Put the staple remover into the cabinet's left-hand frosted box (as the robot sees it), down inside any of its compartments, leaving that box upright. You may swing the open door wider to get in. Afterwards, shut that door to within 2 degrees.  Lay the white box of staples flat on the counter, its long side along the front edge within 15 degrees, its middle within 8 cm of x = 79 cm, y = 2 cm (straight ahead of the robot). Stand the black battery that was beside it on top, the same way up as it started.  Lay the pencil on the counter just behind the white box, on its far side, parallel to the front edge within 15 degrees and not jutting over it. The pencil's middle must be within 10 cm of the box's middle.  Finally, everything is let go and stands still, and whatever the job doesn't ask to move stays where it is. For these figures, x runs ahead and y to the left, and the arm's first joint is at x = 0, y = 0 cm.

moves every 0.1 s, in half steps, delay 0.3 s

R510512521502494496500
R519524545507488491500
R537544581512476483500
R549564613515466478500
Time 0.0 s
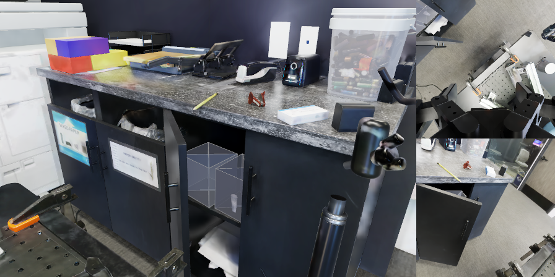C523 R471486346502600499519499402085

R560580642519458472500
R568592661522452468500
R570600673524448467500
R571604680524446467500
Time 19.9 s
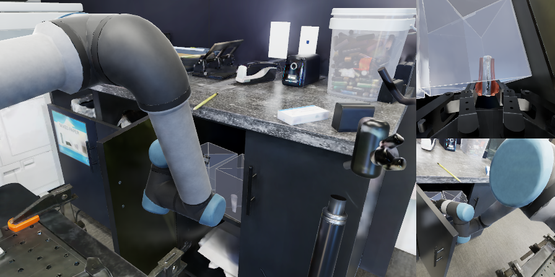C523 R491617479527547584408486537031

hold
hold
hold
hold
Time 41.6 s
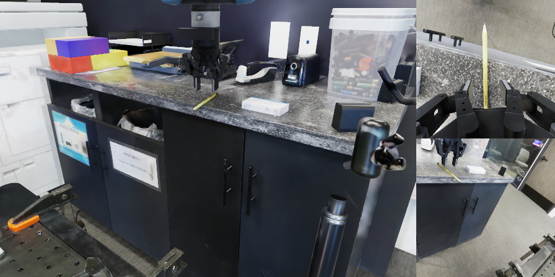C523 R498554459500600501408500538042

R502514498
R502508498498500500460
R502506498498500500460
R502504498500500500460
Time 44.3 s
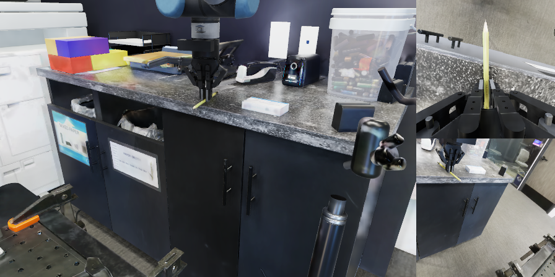C523 R498559458500600500408500538007

R618446488500626500493
R635466486500644500493
R645484483500652500493
R649496481500658500493
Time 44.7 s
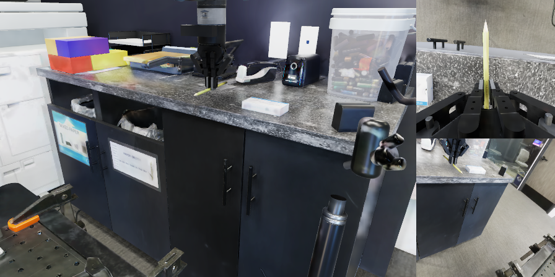C523 R503550457500600500418500557007

R651502482500660500493
R651504482500660500493
R651506482500660502493
R639526482500648502493
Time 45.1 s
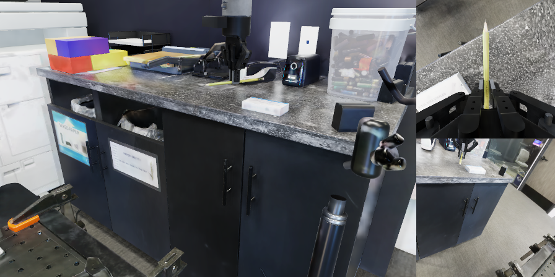C523 R520546456501600500466500594007

R627548485500634502493
R590566488500596502493
R559580493500564502493
R533576496500536500493
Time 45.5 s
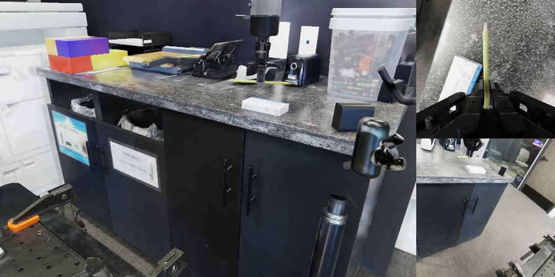C523 R538546453501600500530500595007

R516570500500518500493
R506554501500508500493
R502540500
R500528500
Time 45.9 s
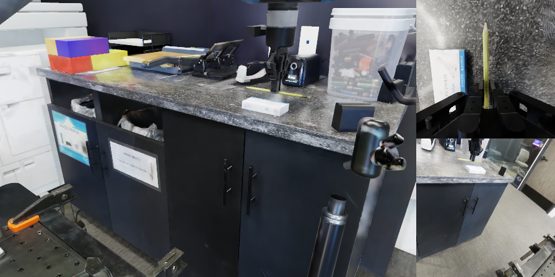C523 R546553452501600500559499581007

R498522500
R498518498498500502517
R498516498498500502517
R498514498498500502517
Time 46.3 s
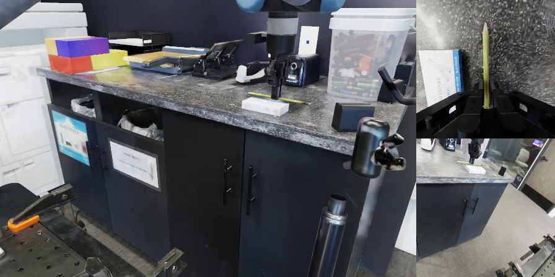C523 R547557452501600501561499579007

R498510500498500502517
R500506500500500502506
hold
R502496502
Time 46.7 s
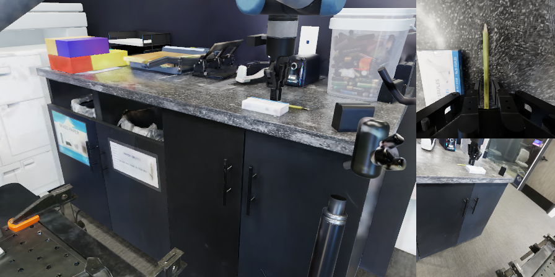C523 R547559452501600500561500579021

R502494502
R502494502
R500496502
R500496500
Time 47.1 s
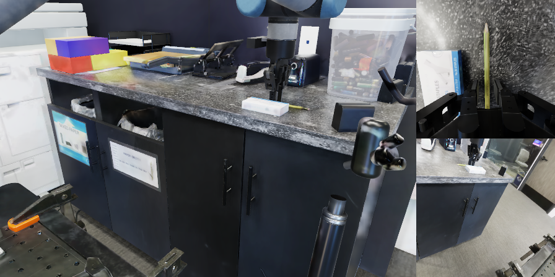C523 R547560452500600499561501579024

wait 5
R500470500
R500444500
R507404489500496498540
R514368480500492498540
R544378437500476498540
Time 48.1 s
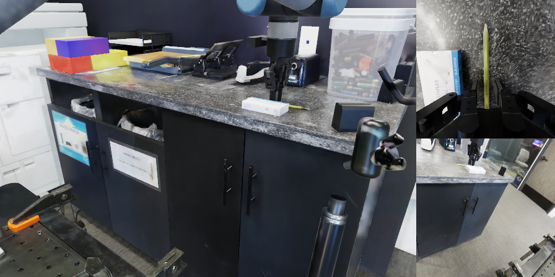C523 R547559452500600500561500579024

R571398398500462500540
R593430362500450500529
R608456338500440500514
R613474324500436500500
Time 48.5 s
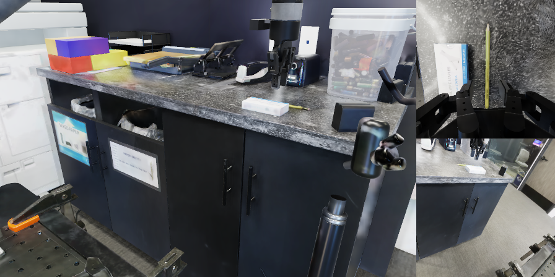C523 R549546449500600500558500582046

R618484317500434500500
R611488326500436500500
R606490335500440500500
R587492363500450500500
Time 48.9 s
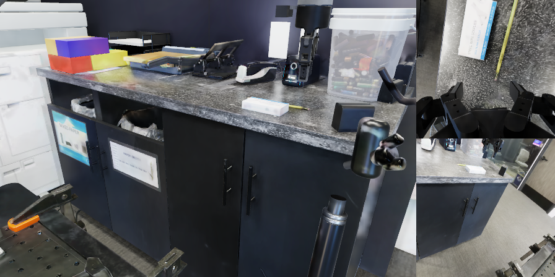C523 R561540431500600500537500593068

R572494388500460500500
R547496425500472500500
R530498453500482500500
R515498476500490500500
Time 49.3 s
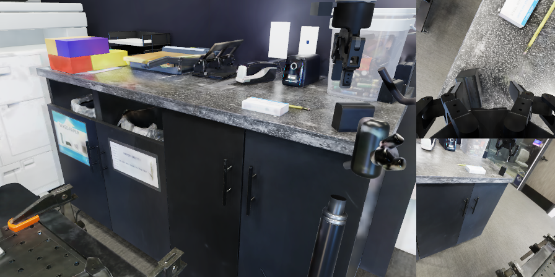C523 R574539412500600500513500599068

R507498489
R503498494
hold
hold
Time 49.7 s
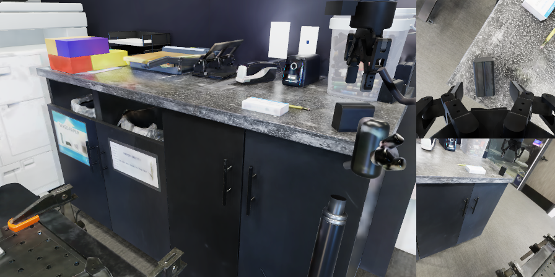C523 R578538405500600500504500600068

hold
hold
hold
R500530502500498500500
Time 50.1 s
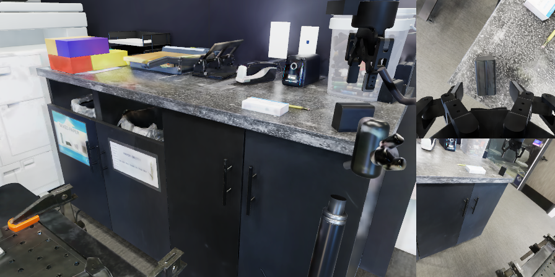C523 R579538404500600500503500600068

R500558502500496500500
R502580502
R502598502500494500500
R500598502
R500592500
R498570500
R498550500
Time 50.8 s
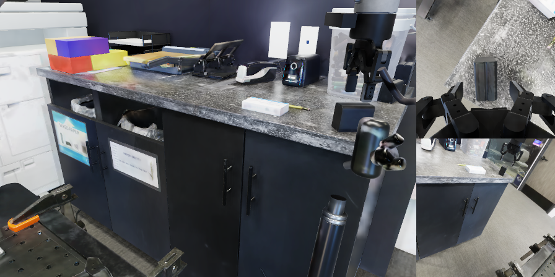C523 R579545404501600500502500600068

R498534500
R498524500
R498520500498500502460
R498516500498500502460
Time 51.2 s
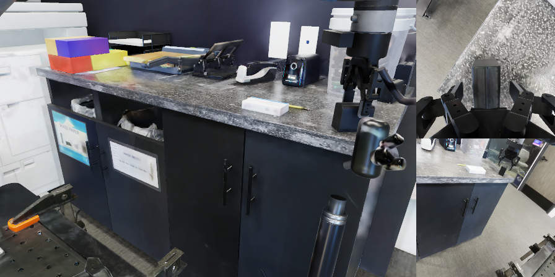C523 R579552404501600501501499600068

R498510500500500502460
R500504502500500500460
R500500502500500500460
R500496502500500500463
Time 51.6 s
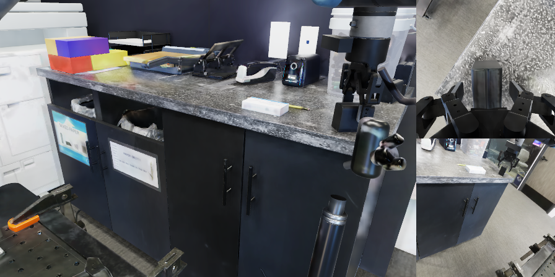C523 R579555404500600500500500600060

R500496502500500500463
R500496502500500500463
R500496502
R500496502
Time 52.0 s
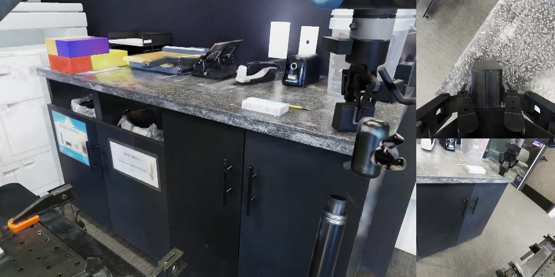C523 R579555404500600500500500600037

R500496502
R500496502
R500496500
R502496500
R502496500
R502496500
R502496500
hold
R500472500
R500448500
R478424520500510500490
R453406539500520498490
R415420573500538498490
R384440599500552498490
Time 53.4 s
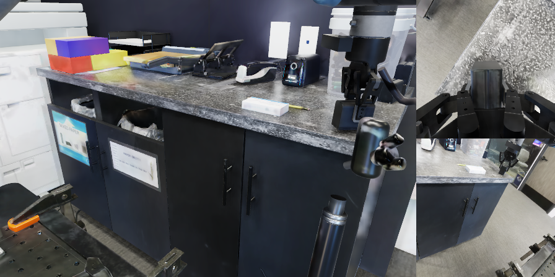C523 R579553404500600500501500600037

R361460617500562498490
R346476627500568500490
R339484632500570500490
R337490634500572500490
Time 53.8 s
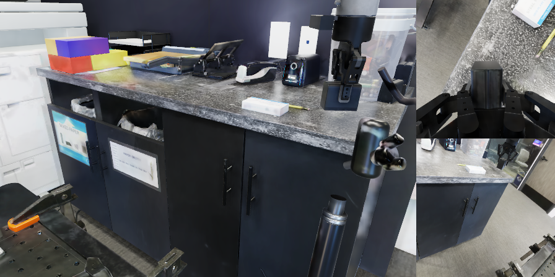C523 R570544412500600500514500599037

R349498623500566500490
R362504611500560500490
R398520579500544500490
R431534552500530500490
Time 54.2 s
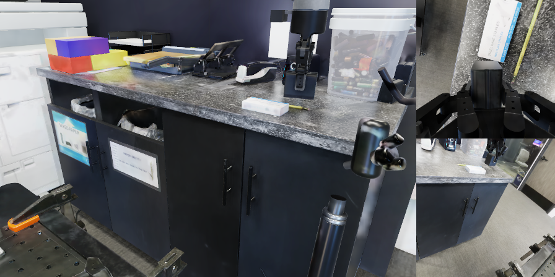C523 R552542427500600500541500591037

R460542530500516500490
R478548514500508500490
R487540505
R492530501
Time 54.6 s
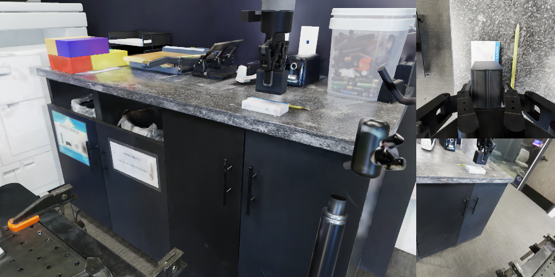C523 R539543438501600500559500581037

R494522499
R496516498
R496514498498500502533
R496512498498500502533
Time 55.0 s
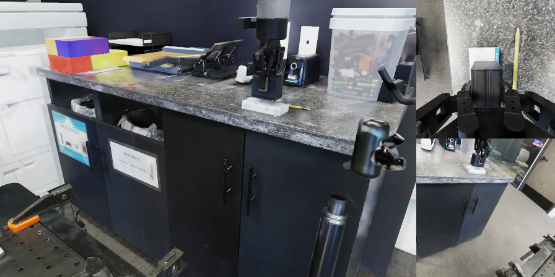C523 R538547440501600500561499579037

R496510498498500502533
R498508498498500502533
R498504498500500502526
R500502498500500500511
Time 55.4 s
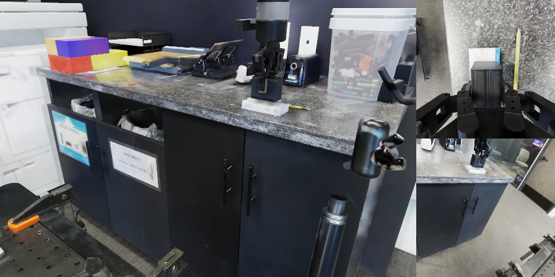C523 R537548440501600500561499579041

hold
hold
hold
hold
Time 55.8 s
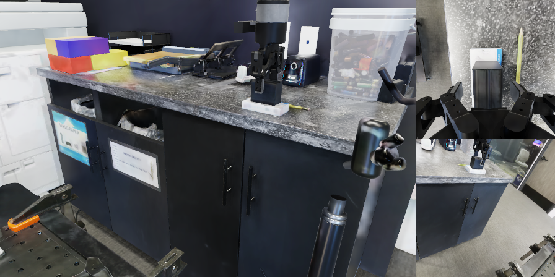C523 R537549440500600500561500579070

hold
hold
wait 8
R500474500
R500446500
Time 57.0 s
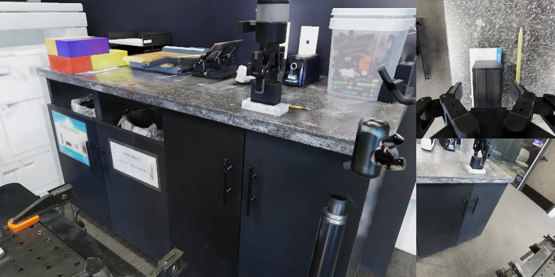C523 R537549439501600500561500579070

R501398490
R502358482
R507340461
R509332443
R509354439
R509378441
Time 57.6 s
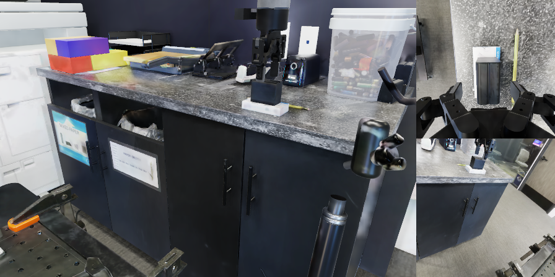C523 R537539438500600500561500579070

R507416459
R503446474
R502470486
R503484494
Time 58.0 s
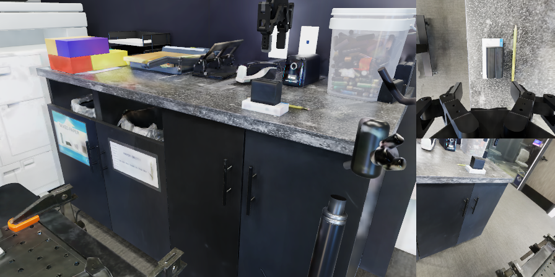C523 R538522432500600500561500579070

R502490498
R502494500
R502496500
hold
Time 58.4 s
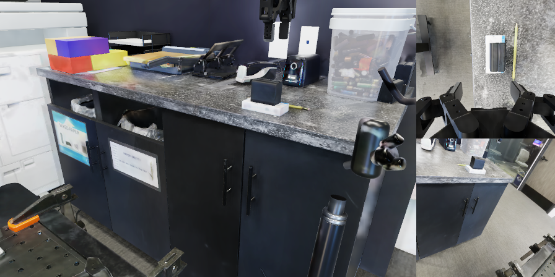C523 R538517429500600500561500579070

hold
hold
hold
hold
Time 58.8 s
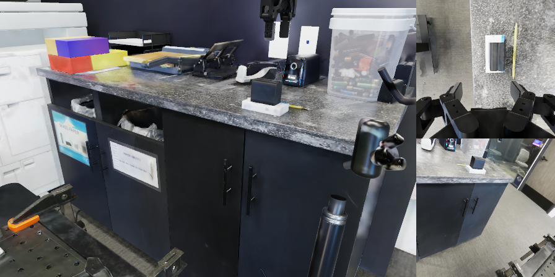C523 R538516429500600500561500579070

hold
hold
hold
hold
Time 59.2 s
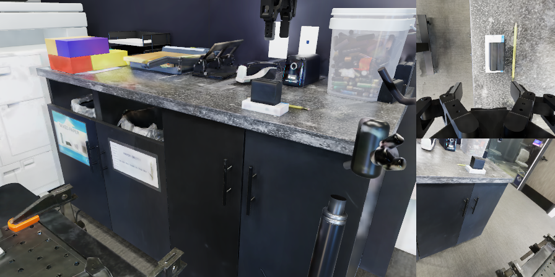C523 R539516429501600500561500579070

hold
hold
hold
hold
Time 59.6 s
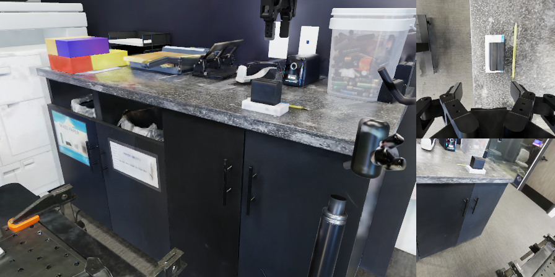C523 R539516429501600500561500579070

hold
hold
hold
hold
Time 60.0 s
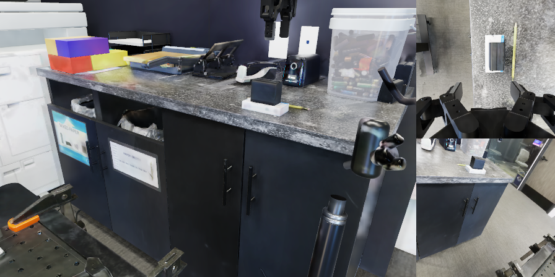C523 R539516429501600500561500579070

done
